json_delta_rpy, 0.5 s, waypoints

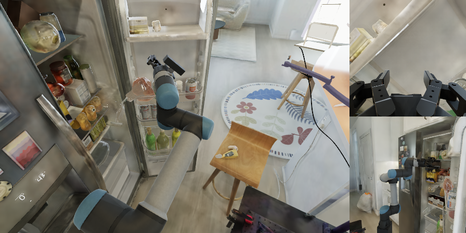R 560 -202 1385, 98 -19 -6, -18 -70 -69, 60. Camera -199 1 1797, 68 -25 -69, -34 -94 0

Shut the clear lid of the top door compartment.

{"arm": {"position": {"x": 32.1, "y": 41.8, "z": 143.7}, "rotation": {"roll": 30.3, "pitch": -20.4, "yaw": -6.6}}}
